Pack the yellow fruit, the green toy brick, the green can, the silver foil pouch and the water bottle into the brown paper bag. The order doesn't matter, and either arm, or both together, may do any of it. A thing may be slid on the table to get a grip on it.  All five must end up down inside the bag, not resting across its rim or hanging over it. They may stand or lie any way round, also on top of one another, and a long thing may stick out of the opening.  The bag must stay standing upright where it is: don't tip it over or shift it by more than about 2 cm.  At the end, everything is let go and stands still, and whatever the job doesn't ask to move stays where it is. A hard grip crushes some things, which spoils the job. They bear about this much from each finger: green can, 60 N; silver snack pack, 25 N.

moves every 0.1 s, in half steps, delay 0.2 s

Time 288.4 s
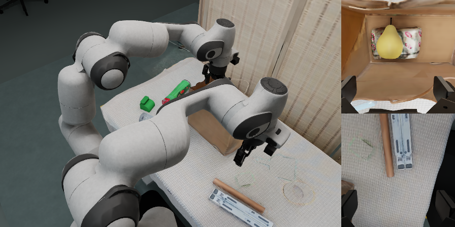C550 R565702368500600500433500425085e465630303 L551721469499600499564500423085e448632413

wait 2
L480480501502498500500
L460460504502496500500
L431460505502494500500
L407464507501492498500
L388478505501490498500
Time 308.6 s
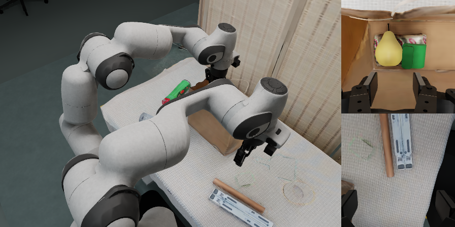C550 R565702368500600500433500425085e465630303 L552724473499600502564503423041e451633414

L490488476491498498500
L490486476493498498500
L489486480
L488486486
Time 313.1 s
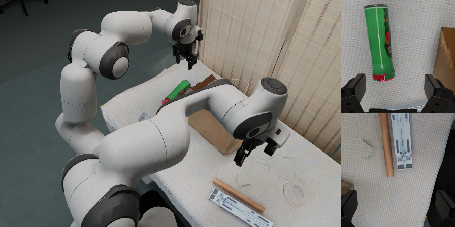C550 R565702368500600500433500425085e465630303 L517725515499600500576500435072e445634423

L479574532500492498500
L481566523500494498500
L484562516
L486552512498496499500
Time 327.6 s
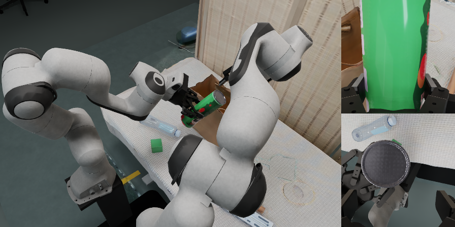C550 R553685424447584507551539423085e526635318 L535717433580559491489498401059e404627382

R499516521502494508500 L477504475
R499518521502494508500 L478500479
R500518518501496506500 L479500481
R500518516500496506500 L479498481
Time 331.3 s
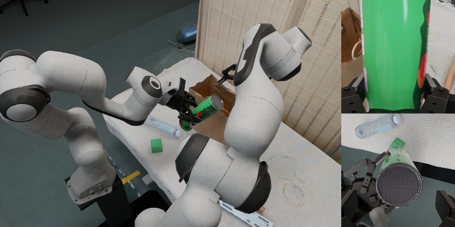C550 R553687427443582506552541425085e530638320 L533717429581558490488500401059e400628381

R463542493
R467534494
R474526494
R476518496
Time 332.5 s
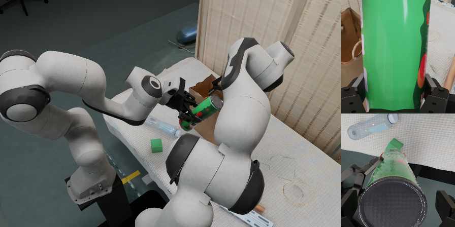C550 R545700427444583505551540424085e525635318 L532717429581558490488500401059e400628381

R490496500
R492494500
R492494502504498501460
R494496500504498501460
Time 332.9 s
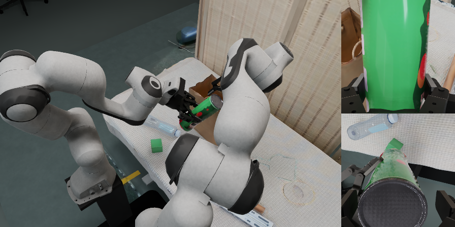C550 R545701427444583506551540424085e524634318 L532717429581558490488500401059e400628381

R496498499502498501460
R496500499502500500460
R496500499500498500460
R496500499500498500460
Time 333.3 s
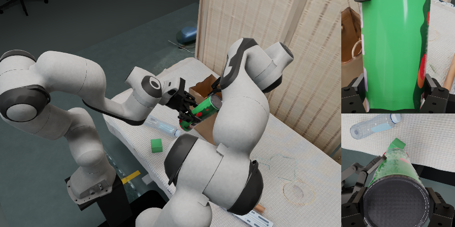C550 R544700427443582507551542425059e524634318 L532718429581558490487500401059e400628381

R498500500500498500460
hold
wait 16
L501498498500500500527
L501498498500500500527
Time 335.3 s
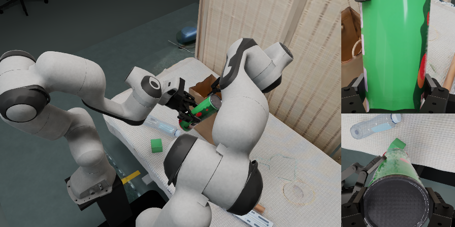C550 R544700427444582507552542425059e524634318 L532718429581558490488500401059e400628381

L501498498500500500527
L502500500500500500522
R505500503 L498506500500500502509
R505500505 L497514503
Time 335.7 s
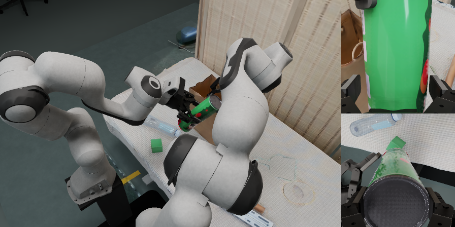C550 R543700426443582506553542427059e524634318 L533716429582557490487500401080e399628381

R505500505 L497514503
R505500505 L497514503
R505500505 L497514503
R505500505 L497514503
R505500505 L499512502
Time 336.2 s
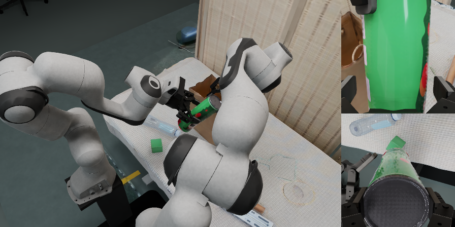C550 R543700426443582506553542426059e523634318 L532716429582557490487500401085e399628381

R505500503 L501508504
L503506503
L503504503
L485486506
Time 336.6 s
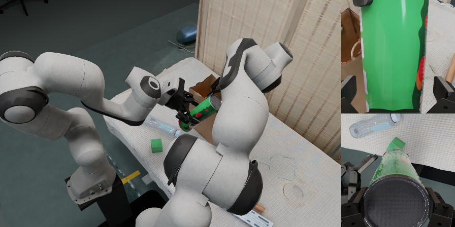C550 R544700427443582506552542425059e524634318 L532717428581557490488500401085e399628381

L465468509
R506490500 L443448512
R512480499 L423428513
R516474498 L415422507501500496500
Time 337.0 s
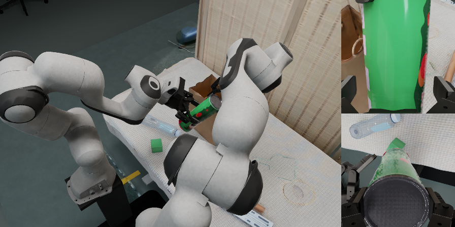C550 R544700427444582507552542425059e524634318 L531717430579560490487500401085e397629380

R521460501500500500490 L407438517505502503500
R525448502500500498490 L407458532509506512500
R528438503501498496490 L409476548511506518500
R522448505 L430486540508506515500
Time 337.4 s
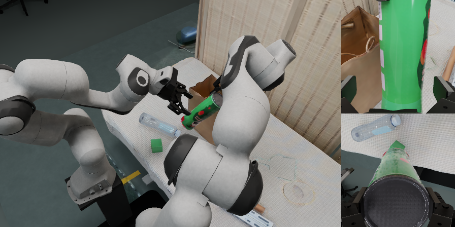C550 R547697427445583508552541425059e524634318 L522709434577563490487501401085e389633373

R520440514500498494490 L435492545509506518500
R522434521501498489490 L439490546510508522500e525506461
R524422529502500485490 L435486555510508524500e535498467
R517432527501498489490 L448482548507506519500
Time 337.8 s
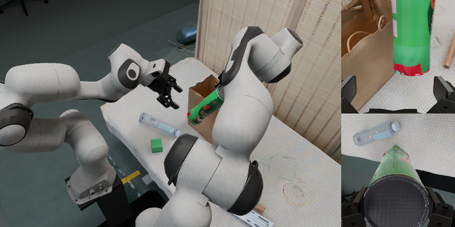C550 R551688428450586510554539425059e524634318 L511709442570571492483505402085e387637366

R521430528503500487490 L452492549507506521500
R526430531502500485490 L454504549508510525500
R534424537504500483490 L453514553509512529500
R524438531503498487490 L466512544506510523500
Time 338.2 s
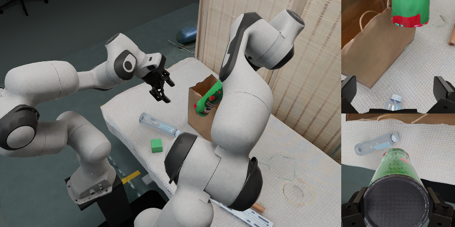C550 R554677432460591512557535425059e524635320 L502708450561579494480508402085e392636362

R535452543504500483490 L468528545505512528500
R549466554506500476490 L468544545506514532500
R551476555506500476490 L469548543508514531500
R549504562507500478490 L475558539508516533500
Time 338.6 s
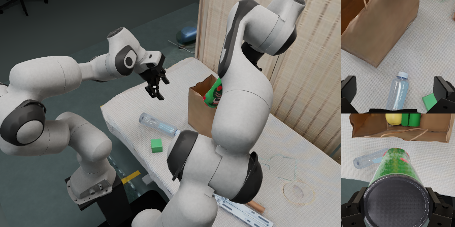C550 R561668437474595515560528425059e526638325 L495713457548588496474509404085e397634364

R549530566507500478490 L478566534508518533500
R552552567506502476490 L482572533509518535500
R534568555500500482490 L485582533509518535500
R515576544495500487490 L489588530509518535500
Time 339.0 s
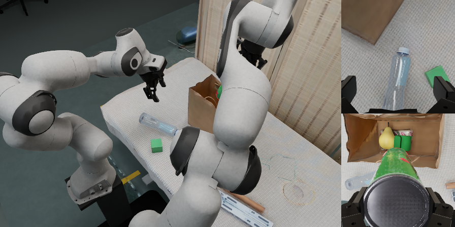C550 R568669444486598517563522425059e527641330 L490721460534594496468507406085e403630368

R500580533491500490490 L493592529508516533500
R497558521494500493490 L500566523506512523500
R494556516493498496490 L501568520506510523500
R493558512490498494490 L499570521506510525500
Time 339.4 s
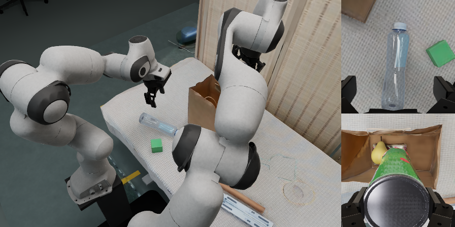C550 R571680451494599515564516425059e529644335 L487734463517598497459505409085e411627376

R493568512490500494490 L499580521507510529500
R491558513493500496490 L502568518504508524500
R488570511491500496490 L508544515501506514500
R489578507488500495490 L510520514501502506500
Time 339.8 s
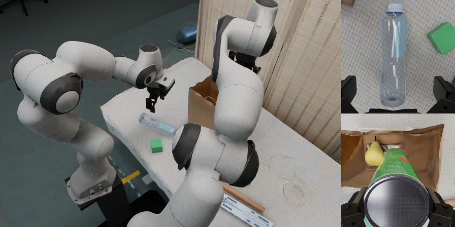C550 R570689453496599510564510424059e529646337 L485747464502600500453501412085e419625384

R491572504488500495490 L508500516
R489582497488498493490 L506492515
R487586489486498493490 L505490513
R490566486490498494490 L505492511
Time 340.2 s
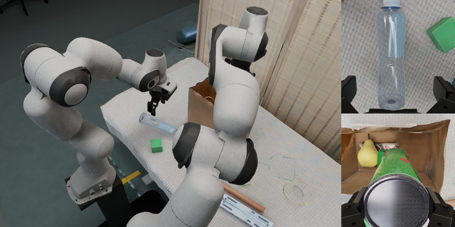C550 R568700454498600504564504424059e529648339 L486750465500600498452498412085e422625388

R491570482488500495490 L504494509
R491576480488500495490 L501496506
R494560483490500494490
R494568485492500494490
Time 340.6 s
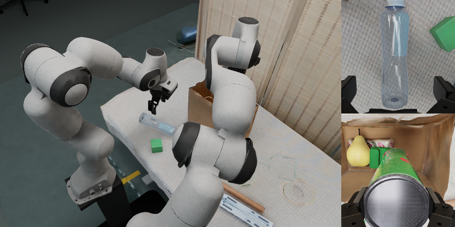C550 R567711452501600498565498424059e529648340 L487749466500600500452500412085e422625388

R495574489493500496490
R498586490493500496490
R500594490493498496490
R500598494495498495490
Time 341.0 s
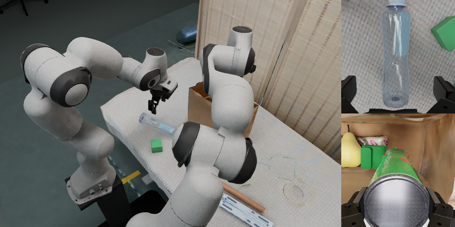C550 R566720451503600495564494424059e529649340 L487749466500600500452500412085e422625388

R499598494495500497490
R499590494495500497490
R499582494
R501566496
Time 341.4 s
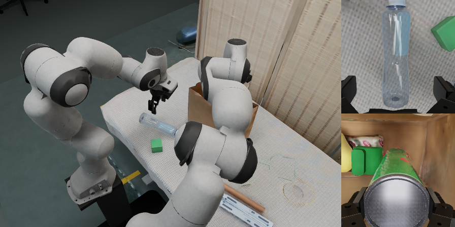C550 R566734450504600492565491424059e530651342 L487749466500600500452500412085e422625388

R501554496
R501534496
R501518496
R501506496
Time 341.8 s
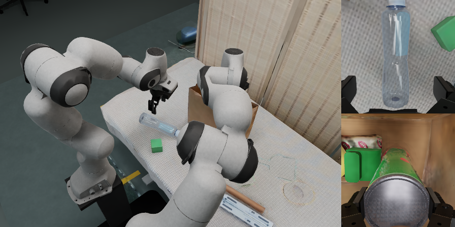C550 R566745450505599490565490424059e532653343 L487749466500600500452500412085e422625388

hold
R501502496500500498520
R501502496500500498520
R501500496500500498520
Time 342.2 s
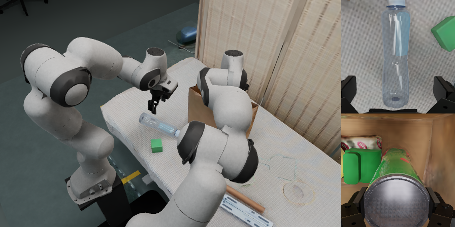C550 R566745450505599491565490424059e532654343 L487749466500600500452500412085e422625388

R499500496500500498513
R499498496
R499498496
R499496496
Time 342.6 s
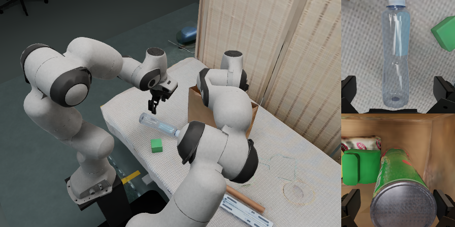C550 R566746450505599490565489424079e532654343 L487749466500600500452500412085e422625388

R499496496
R499496496
R500496498
hold
R498482500
R499468502
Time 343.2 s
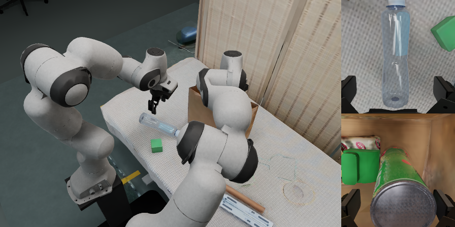C550 R566746450506599490565489424079e531653343 L486749466499600500452500412085e422625388

R497446505
R493426506
R492410508
R488400511498500507500
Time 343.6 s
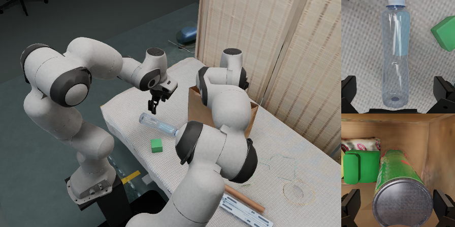C550 R566742450508599491564488424079e530652343 L486750466499600500452500412085e422625388

R486422512498500509500
R485424514501498512500
R485428514503498514500
R487430514504496516500
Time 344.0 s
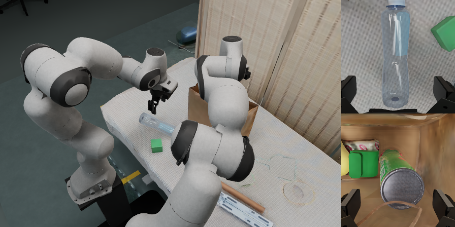C550 R566728451510599491563486424079e528649342 L486750466499600500452500412085e422625388

R488446509501496514500
R488452509504496516500
R488460509504496516500
R486464510506496517500
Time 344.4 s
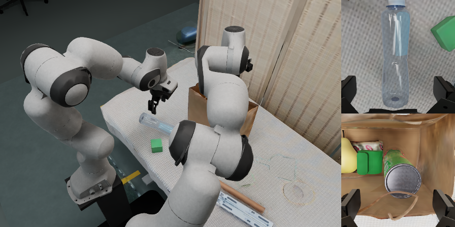C550 R566718452509599493563489423079e527648341 L486750466499600500452500412085e422625388

R487466507506496515500
R489468505504496516500
R490472502504494516500
R490474502504494516500
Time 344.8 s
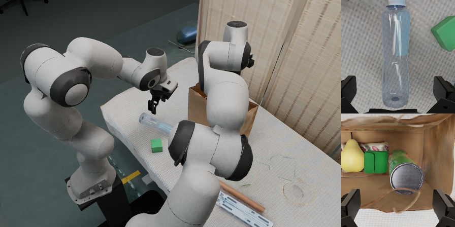C550 R565713454508600497563493423079e526648341 L486750466499600500452500412085e422625388

R492476502504494516500
R492476500504496516500
R492480500501496514500
R493486498501496514500
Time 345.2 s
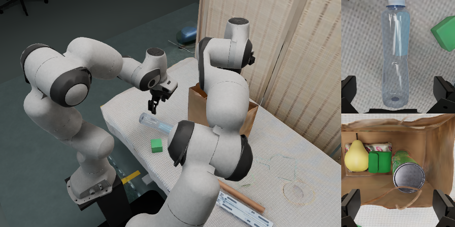C550 R565710455506600499563495423079e526647340 L486750466499600500452500412085e422625388

R491492498500494515500
R491496498500494515500
R493496498499494513500e505506505
R493496498499496513500e505506505
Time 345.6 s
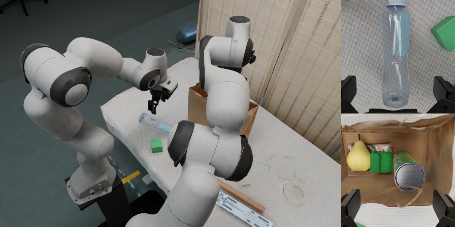C550 R565708455506600500563496423079e526647340 L486750466499600500452500412085e422625388

R498496499500496510500
R500500502500498506500
R501504504
R501506506
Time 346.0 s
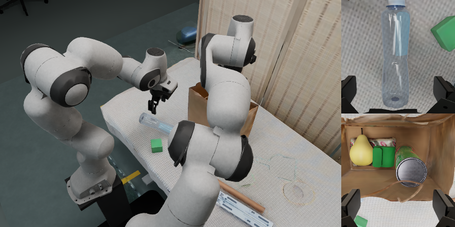C550 R564707454501600499565499424079e526647340 L486750466499600500452500412085e422625388

R500508506
R500508506
R500506506
R500502506
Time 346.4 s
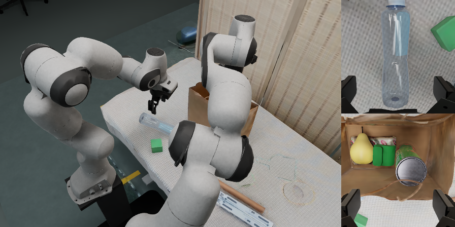C550 R564708454500600499565499424079e527648340 L486750466499600500452500412085e422625388

R499498504
R499496502
hold
hold
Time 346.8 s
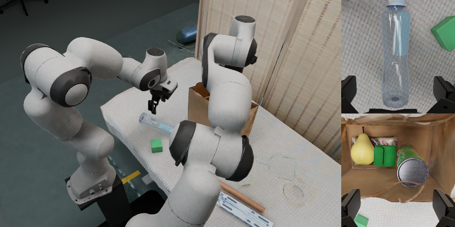C550 R564708455500600499565500424079e527648341 L486750466499600500452500412085e422625388

hold
R501500496
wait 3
R501498471500500500506 L498524500500500500494
R501496446500500500506 L495548503500500500494
R502494417500500500505 L491574504498500500494
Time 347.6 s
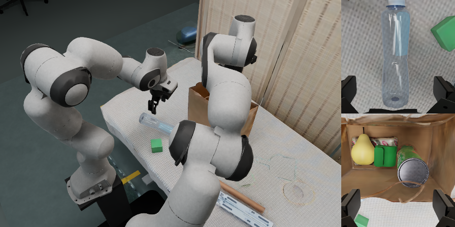C550 R564708455500600499565500424079e527648341 L486750466500600500452500412085e423625388

R502490392 L489594507
R502490392 L492596510
R496492386 L493600514
R491496383 L494602518
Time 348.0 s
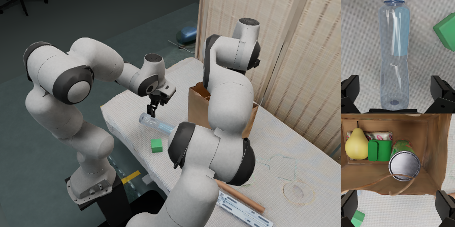C550 R566707446498600499565501424084e525642334 L484758466500600502452502413079e425625393

R489500389 L494596518
R492502385502500493500 L498592515
R494502384502500493500 L499588513
R493504388502500493500 L500580510
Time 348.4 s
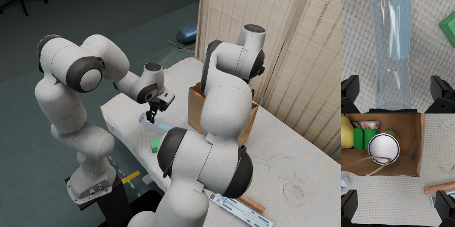C550 R566705434497600499565501424084e519635325 L483769466500600502451501413079e430626402

R494504386500500494500 L502580510
R496504384500500494500 L505580511
R497504389 L505576511
R499504387502502493500 L507562511
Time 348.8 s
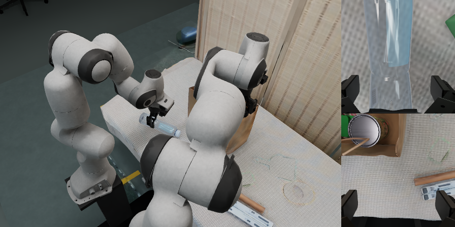C550 R565704421498600499565501424084e510629316 L482779466499600501451501413079e434628412

R500504385502502493500 L509548512
R499506391502502493500 L514534513
R499506387502502493500 L514524513
R498506385502502493500 L514518513
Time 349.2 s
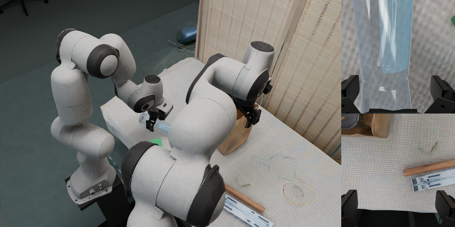C550 R566703407497600499565501424084e501626308 L481786466500600501451500413079e437630419

R498506391502502493500 L511516512
R497506389502502493500 L511516512
R496508392502502493500 L511518512
R495508396 L511516510
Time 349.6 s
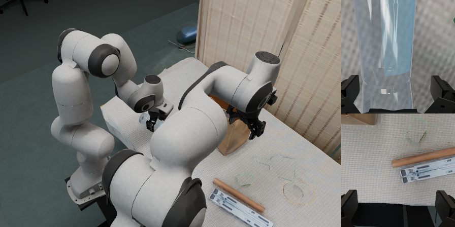C550 R566702392498600499565501424084e490625301 L482786467500600501452500413079e438631421

R494510419 L508514506
R495510429 L505510503498500500460
R495512437 L500504502500500500460
R496512441 L500498500502500500460
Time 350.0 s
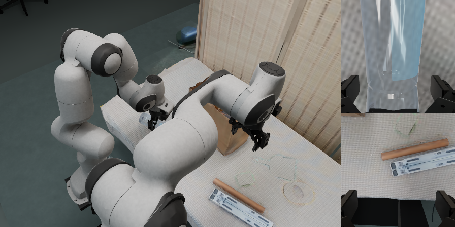C550 R567701382499600500565500424084e483625297 L483788468500600500452499412079e439632423

R494512444 L498494499502500500460
R496512450 L498494499502500500460
R493512454 L498494499502500500460
R493510456 L498494499502500500460
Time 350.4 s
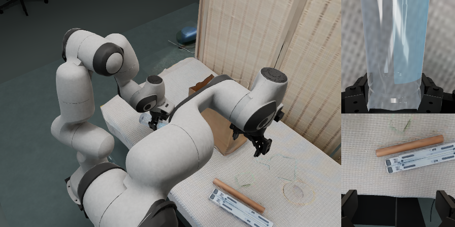C550 R567701376499600500565500424084e480626294 L483789468499600499452499412049e440633424

R493510456 L497494497
R493510456 L497494497
R492510461 L495494497
R491512465 L495494497
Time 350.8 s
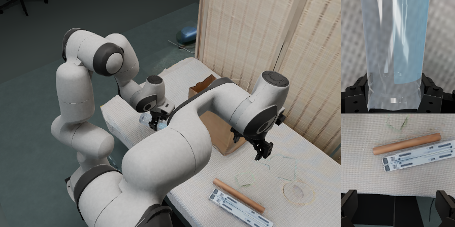C550 R567701373500600500565500424084e478626293 L484789468500600500452500412049e440633424

R491512471 L495494497
R490512476 L495494497
R492512477 L495494497
R492512477 L498494499
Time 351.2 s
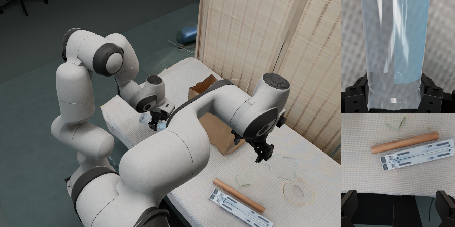C550 R567701371500600500565500424084e477626292 L484789468500600500452500412049e440633424

R493510479 L498496500
R495506487
R497502495
hold
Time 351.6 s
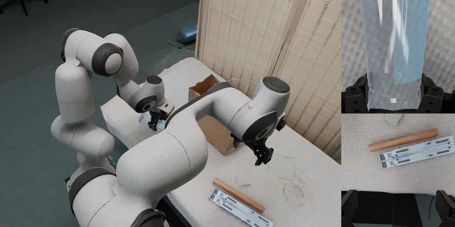C550 R566702368499600500565500424084e475627291 L483788468500600500452500412049e439632423

R503500505
R506502507
R506502507
R505502505
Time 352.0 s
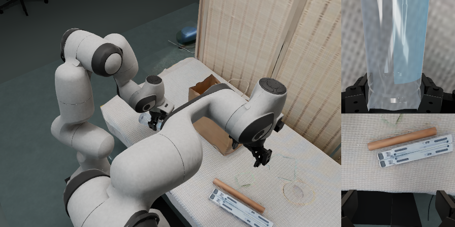C550 R565702368501600500565499424084e473627291 L483788468500600500452500412049e439632423

R503502503
R503502503
R503502503
R503502503
R492496525502500510480 L500476500
R482490544504500517480 L500450500
